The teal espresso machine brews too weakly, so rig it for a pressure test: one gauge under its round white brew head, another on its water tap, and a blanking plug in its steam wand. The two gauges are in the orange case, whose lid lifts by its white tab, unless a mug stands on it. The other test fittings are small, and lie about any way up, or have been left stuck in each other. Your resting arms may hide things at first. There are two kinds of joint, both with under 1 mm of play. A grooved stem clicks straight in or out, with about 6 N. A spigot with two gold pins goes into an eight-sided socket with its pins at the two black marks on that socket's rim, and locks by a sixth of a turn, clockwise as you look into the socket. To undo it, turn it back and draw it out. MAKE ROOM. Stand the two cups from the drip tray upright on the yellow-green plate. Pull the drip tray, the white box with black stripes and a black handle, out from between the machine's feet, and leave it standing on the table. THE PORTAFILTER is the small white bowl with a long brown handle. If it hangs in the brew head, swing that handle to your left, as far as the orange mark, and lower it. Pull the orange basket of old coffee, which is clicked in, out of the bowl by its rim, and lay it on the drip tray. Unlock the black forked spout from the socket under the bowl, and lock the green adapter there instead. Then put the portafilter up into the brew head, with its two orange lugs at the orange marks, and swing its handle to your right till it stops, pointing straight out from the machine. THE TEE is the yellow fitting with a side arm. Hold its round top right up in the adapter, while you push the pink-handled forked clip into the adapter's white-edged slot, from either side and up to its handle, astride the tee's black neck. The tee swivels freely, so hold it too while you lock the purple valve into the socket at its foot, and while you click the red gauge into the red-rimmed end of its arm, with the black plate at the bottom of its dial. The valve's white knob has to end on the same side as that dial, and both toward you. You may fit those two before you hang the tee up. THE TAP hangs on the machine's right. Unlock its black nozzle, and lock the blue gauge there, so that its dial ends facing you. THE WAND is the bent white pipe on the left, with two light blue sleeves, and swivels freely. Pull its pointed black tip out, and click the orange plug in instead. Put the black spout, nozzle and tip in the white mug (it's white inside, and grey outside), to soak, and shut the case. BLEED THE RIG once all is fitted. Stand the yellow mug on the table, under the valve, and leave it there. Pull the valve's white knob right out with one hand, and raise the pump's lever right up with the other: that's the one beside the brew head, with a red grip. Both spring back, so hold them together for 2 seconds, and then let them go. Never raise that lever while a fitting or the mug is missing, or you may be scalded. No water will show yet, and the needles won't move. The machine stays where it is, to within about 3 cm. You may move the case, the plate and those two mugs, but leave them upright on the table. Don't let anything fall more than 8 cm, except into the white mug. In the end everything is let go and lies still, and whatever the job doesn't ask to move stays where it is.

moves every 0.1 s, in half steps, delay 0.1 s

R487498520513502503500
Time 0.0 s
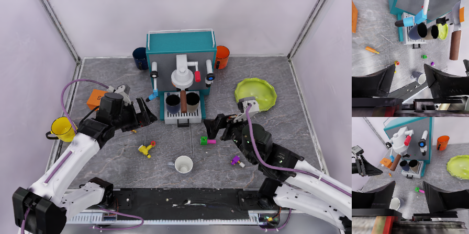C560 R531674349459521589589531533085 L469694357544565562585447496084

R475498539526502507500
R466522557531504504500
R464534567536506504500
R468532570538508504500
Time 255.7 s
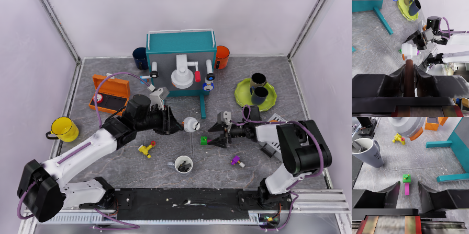C560 R529726353405530506506499600053 L501690347578549539562439451022

R496500479497494508500
R497500481498496505500
R498498487
R499498494
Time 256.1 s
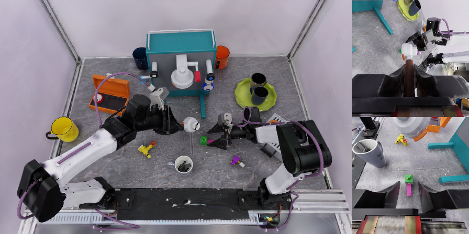C560 R528726351404527504504500600053 L501690347578549539562439451022

hold
R499496503
hold
hold
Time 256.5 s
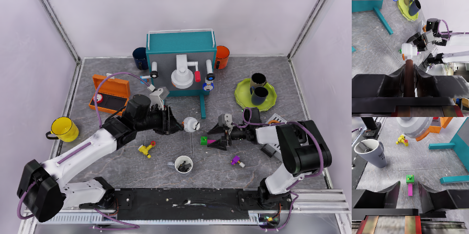C560 R528726350404526504504500600053 L501690347578549539562439451022

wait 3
R499508507504500500486
R498520514509500500486
R494530514506500499490
R490540512
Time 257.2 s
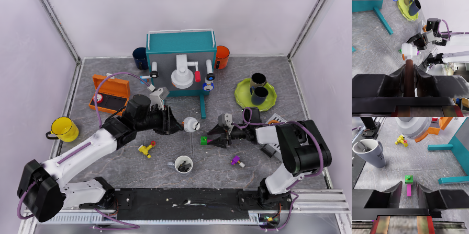C560 R528726351403526504504497600040 L501690347578549539562439451022

R482536504
R477528503
R473526496496502497500
R475528495493502495500
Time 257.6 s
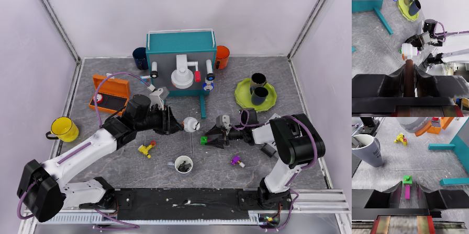C560 R526729352403525503503496600040 L501690347578549539562439451022

R486526498493504495500
R494522501495504494500
R500520504495506494500
R502520504495506494500
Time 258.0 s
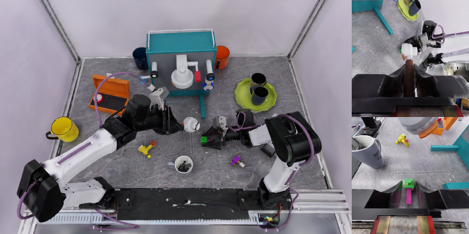C560 R523730351403524502501497600040 L501690347578549539562439451022

R502520504495506494500
R503522501495506494500
R502520499495504494500
R502514499496502496500
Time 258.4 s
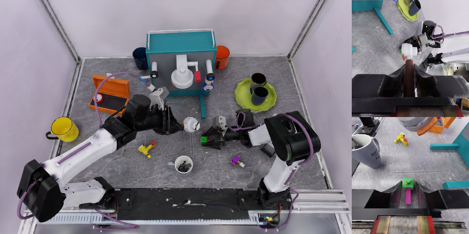C560 R523731351403525503502498600040 L501690347578549539562439451022

R500506500
hold
hold
hold
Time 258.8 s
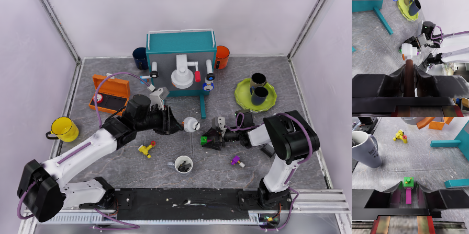C560 R523733351404527504503499600040 L501690347578549539562439451022

hold
R500498500500500500460
R500498500500500500460
R500498500500500500474
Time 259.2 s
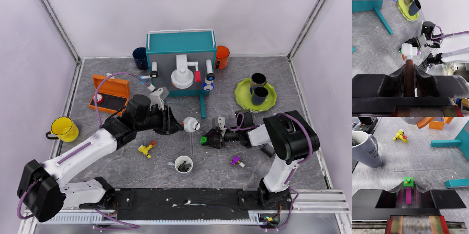C560 R523733351404527504503499600026 L501690347578549539562439451022

R500498500500500500475
R500498500500500500475
R500498500500500500475
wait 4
R503484492494500496490
R505470484487500496490
R515460481481506489490
R521456487481512485490
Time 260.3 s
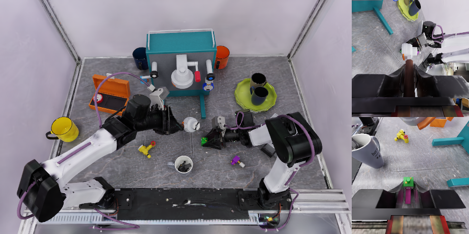C560 R524731350404529502504504600026 L501690347578549539562439451022

R534472487474520475490
R546490484466528468490
R553504480458534461490
R556508479454538458490
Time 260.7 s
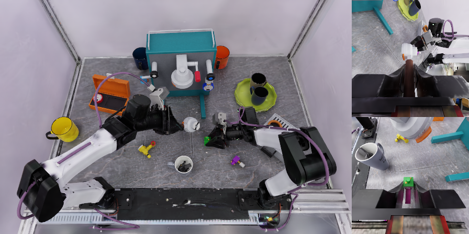C560 R527726347408539506511512599026 L501690347578549539562439451022

R555506481453542454490
R552504483452546453490
R546506479451548451490
R540506478451548451490
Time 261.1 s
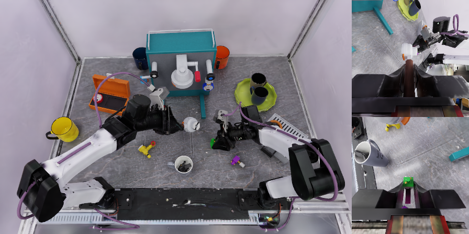C560 R534726345420559511533528590026 L501690347578549539562439451022

R534508474450550449490
R530506476450552449490
R526506476449552447490
R522508473448554445490
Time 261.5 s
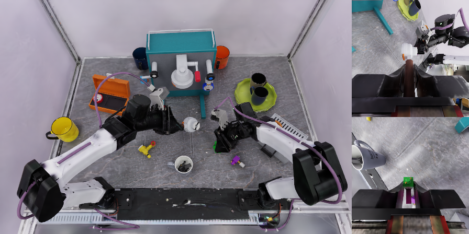C560 R537726341438578509557536574026 L501690347578549539562439451022

R521514470443556444490
R518516464442556442490
R517514462441556440490
R513512462443556439490
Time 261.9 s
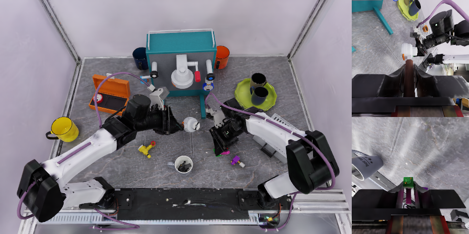C560 R537727337461592497579535550026 L501690347578549539562439451022

R513510462443554439490
R514508462444552441490
R516506465447550444490
R517506467449546447490
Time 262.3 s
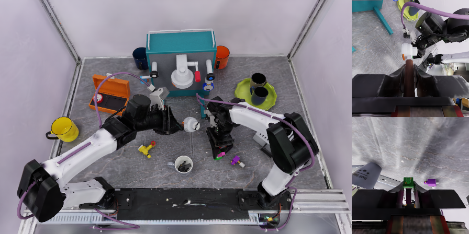C560 R536729333483596478595522522026 L501690347578549539562439451022

R516510474460536455490
R513514482469526464490
R513522485479516477490
R513528489487508484490
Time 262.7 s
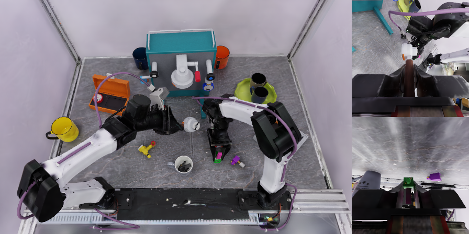C560 R537732331495592462600507503026 L501690347578549539562439451022

R513522489492504488490
R512516492494502492490
R511512495496502493490
R511510495496502493490
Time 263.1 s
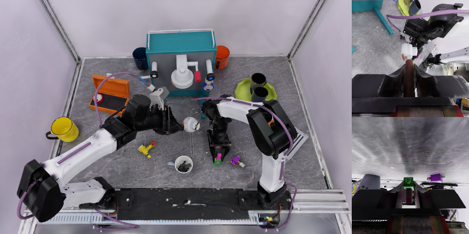C560 R537733331497591459600504501026 L501690347578549539562439451022

R511510495496502493490
R511510495496502493490
R511510495496502493490
R508508494
R507504496
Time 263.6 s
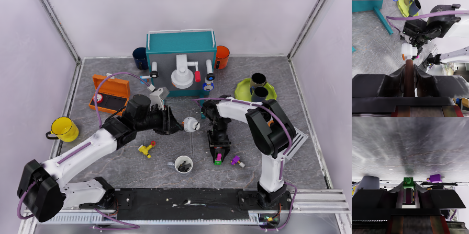C560 R538734330499591458600502501026 L501690347578549539562439451022

hold
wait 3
R499506498
R499512498
R500512500
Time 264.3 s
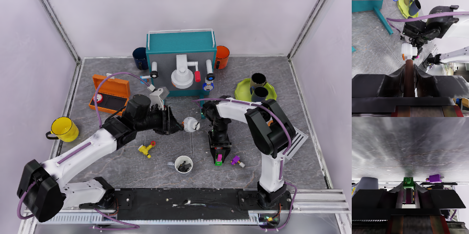C560 R538735330500590457600500500026 L501690347578549539562439451022

R499514503
R497516504
R497512504
R497516504
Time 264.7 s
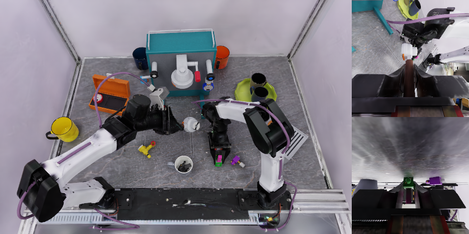C560 R539736329500590457600500500026 L501690347578549539562439451022

R500500500
R500500500500500500490
R500498500
R500496500
hold
R500496500500500500516
R500496500500500500516
R501496502500500500515
hold
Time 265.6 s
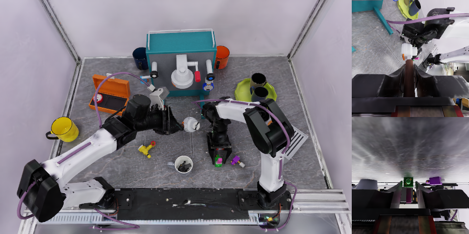C560 R539736329500590457600500500040 L501690347578549539562439451022

hold
hold
hold
hold
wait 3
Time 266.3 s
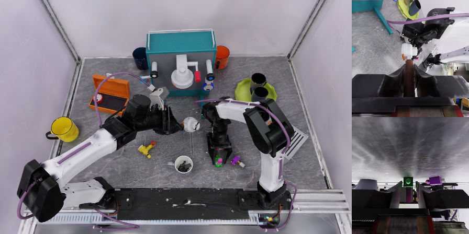C560 R539736329500590456600500500040 L501690347578549539562439451022

hold
hold
hold
hold
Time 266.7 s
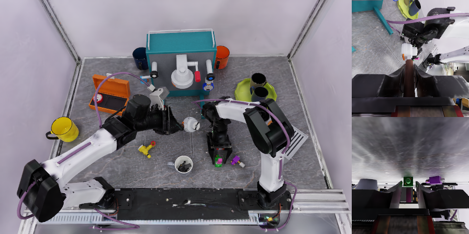C560 R539736329500590456600500500040 L501690347578549539562439451022

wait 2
R504474500496500497500
R510448502494498496500
R509430513500500496500
R508422521507500496500
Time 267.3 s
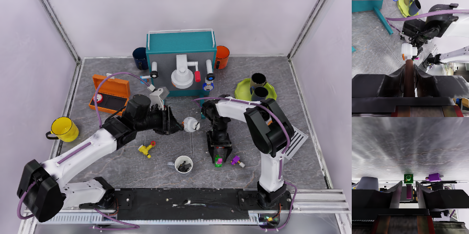C560 R538733330501590456600499500040 L501690347578549539562439451022

R508420525525500496500
R506418530540502496500
R504414531563504496500
R502412535580508496500
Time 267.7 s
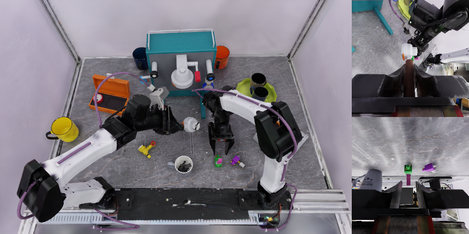C560 R539724335502593463600498500040 L501690347578549539562439451022

R495428516593510498507
R494448501601512501507
R495484485592512501506
R491504487584514503500
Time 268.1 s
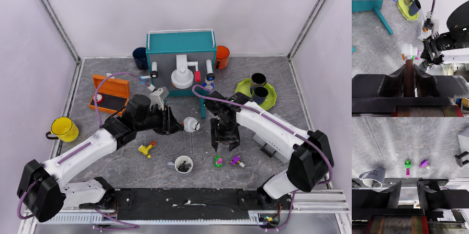C560 R540709333502600508600498500047 L501690347578549539562439451022

R487518497573514504500
R485524501568514506500
R484522508560514508500
R482518509556512510500
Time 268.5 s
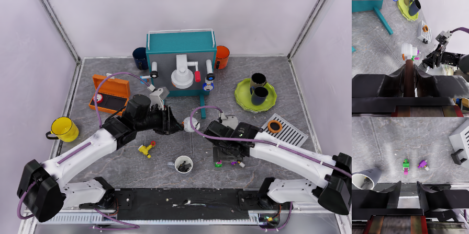C560 R541711325504593537600495501047 L501690347578549539562439451022

R482516513554514513500
R482516513554512513500
R484518513552512514500
R482516513550512515500
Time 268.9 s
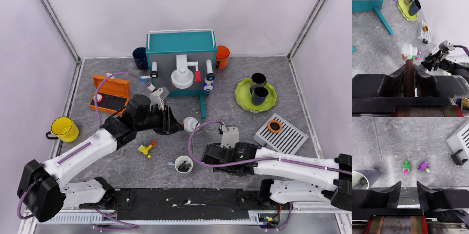C560 R541715322504583555600495501047 L501690347578549539562439451022

R483516515548510516500
R483516515547508514500
R486516516544508512500
R486516516541506511500
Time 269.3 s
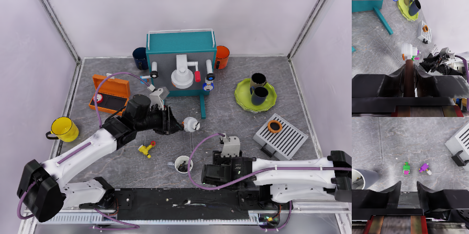C560 R541718321502574567600496501047 L501690347578549539562439451022

R485514519538506513500
R487512518538504513500
R486510521536504513500
R487510522535502512500
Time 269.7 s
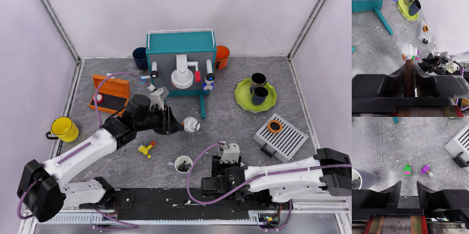C560 R540721321502563578600497500047 L501690347578549539562439451022

R487508524535502512500
R487508524535502512500
R490510521533500508500
R493512517529498504500
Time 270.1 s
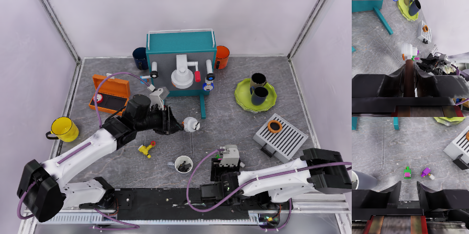C560 R540723322502554584600497499047 L501690347578549539562439451022

R494506514522498504500
R493500513517498507500
R492496511513498509500
R494498510513498507500
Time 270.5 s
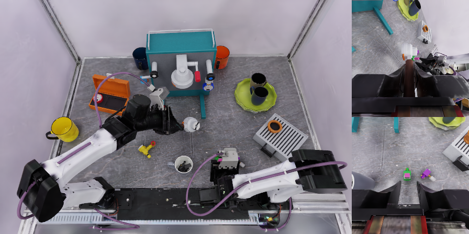C560 R540725323503549587600496499047 L501690347578549539562439451022

R496498509513498507500
R496498509513498507500
R495498507510498506500
R494498505506498504500
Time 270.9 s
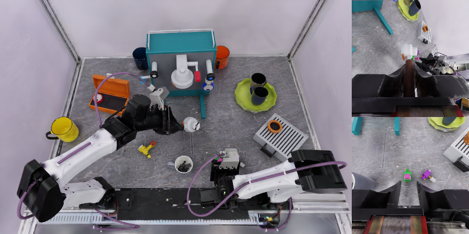C560 R540725324502546589600497499047 L501690347578549539562439451022

R495500503
hold
hold
hold
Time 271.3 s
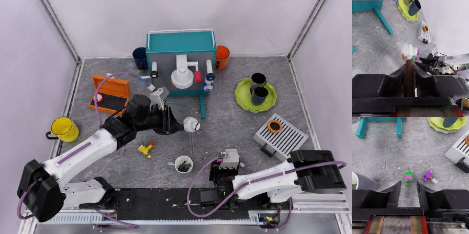C560 R539724325500543590600500500047 L501690347578549539562439451022

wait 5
R496508504510500506492
R487514511518500513492
R487524513524500513494
R483522515525502514500
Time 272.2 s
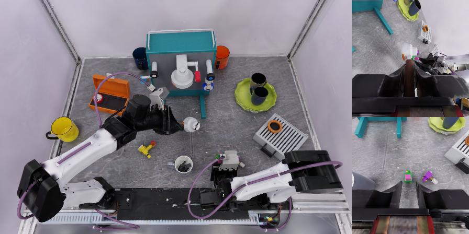C560 R539726325500540592600498501040 L501690347578549539562439451022

R482518513521502514500
R485516514519502515500
R493516513516500510500
R496516511513500504500
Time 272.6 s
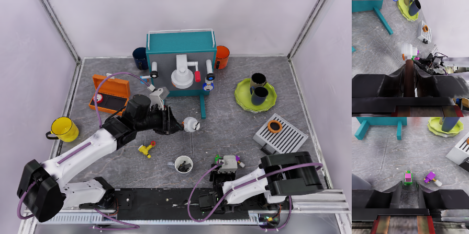C560 R539731327500531595600498500040 L501690347578549539562439451022

R495510507509500504500
R491502504506500508500
R490496503504500509500
R493496504504500507500
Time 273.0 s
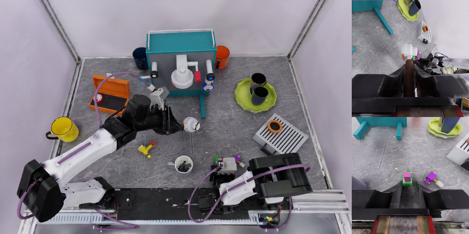C560 R539733327500527596600497501040 L501690347578549539562439451022

R495496503503500505500
R496496502
R496496502
hold
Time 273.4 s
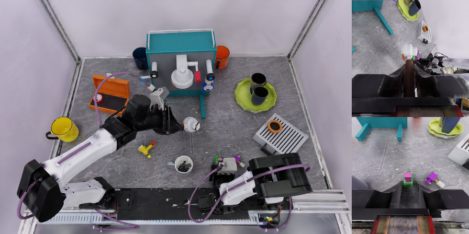C560 R539733328499527596600499501040 L501690347578549539562439451022

hold
R498500501501502502460
R500500500501502502460
R500500500500502500474
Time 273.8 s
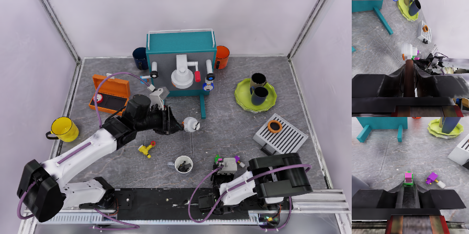C560 R538732328499526597600500501026 L501690347578549539562439451022

R500500500499500498475
R501500497499500498475
R499500498498500496475
R499500498
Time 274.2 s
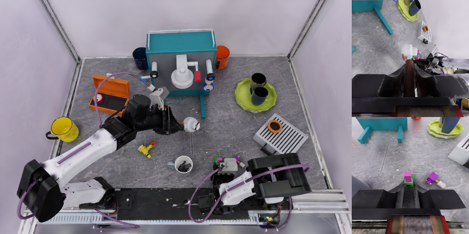C560 R538732328499525597600502500026 L501690347578549539562439451022

hold
hold
R504502498
R504502498
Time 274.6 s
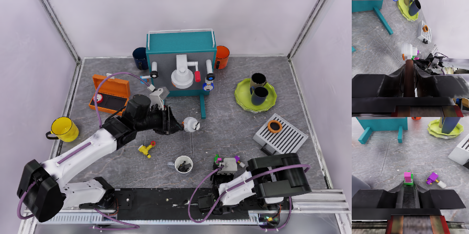C560 R538732328499525597600501500026 L501690347578549539562439451022

hold
hold
hold
hold
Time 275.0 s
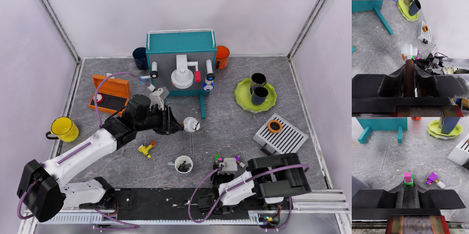C560 R538732328499525597600501500026 L501690347578549539562439451022

hold
hold
hold
hold
hold
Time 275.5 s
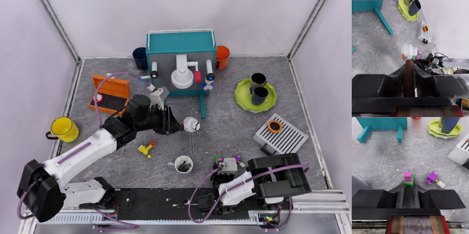C560 R539732328500526597600500500026 L501690347578549539562439451022

R507478501501500493490 L496502487512516505490
R515454504501498484490 L494504474524532513490
R507434501502492472490 L491502460536548518490
R500422500501486462490 L488498445544558521490
R482418496501474435490 L487492448542556517490
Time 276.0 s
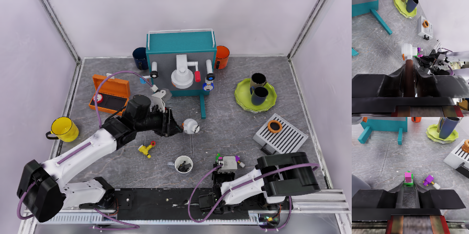C560 R539727328499526597600494502026 L500691345580549534559447439022

R471416492503464411490 L491486451540550513490
R463412489503456398490 L496486460530540510490
R458410487503454394490 L500486469521530507490
R461410488503452394490 L501484479513520503490
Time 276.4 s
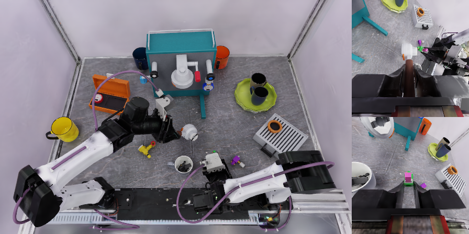C560 R532715326493527596590461518026 L499691340583550526548463421022

R458410487501452394490 L502480486508512498490
R459412489501454399490 L504478489507508496490
R459412489501454403490 L503478492504506496490
R457420490502458414490 L503478492504506496490
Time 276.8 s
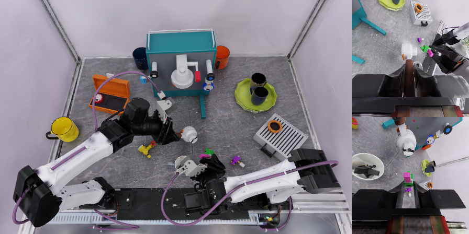C560 R525702323485533593557426535026 L498691339583551524545465418022

R456428488502460423490 L503480492504506496490
R456448497501470444490 L504480494505504497490
R453466505500476460490 L503484496
R467488519500488478490 L503492496
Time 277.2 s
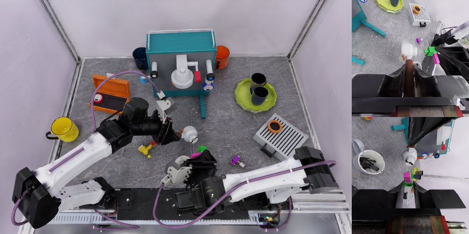C560 R518692322481538591525413542026 L498690338584550523543466417022

R476502528501498493490
R481504525 L499506498
R483504515500502509490 L498506501
R485506505498500510490 L498504501
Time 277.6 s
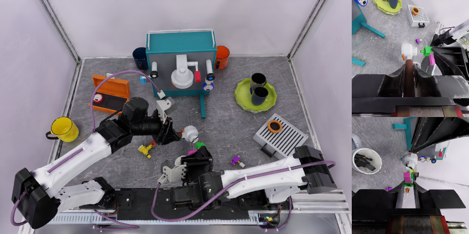C560 R516690324482540590510410542026 L499688337584549523542467416022

R487506504499502512490 L499504503
R488506504499502512490 L499504503
R491506504499502512490 L499504503
R493506504498502510490 L499504503
